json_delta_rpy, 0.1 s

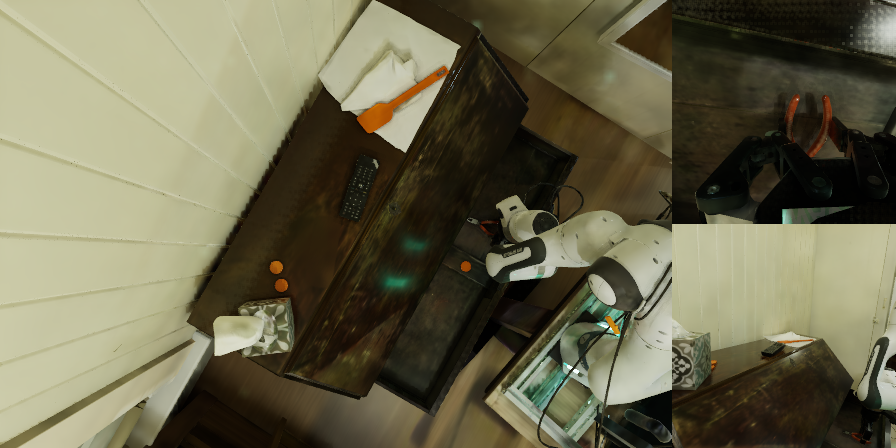R 378 -113 -91, 8 5 -100, -39 92 1, 50. Camera 701 264 1672, 3 -3 -100, -75 -67 0

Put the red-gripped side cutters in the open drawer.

{"arm": {"position": {"x": -0.2, "y": -0.2, "z": -0.5}, "grip": 0.11}}
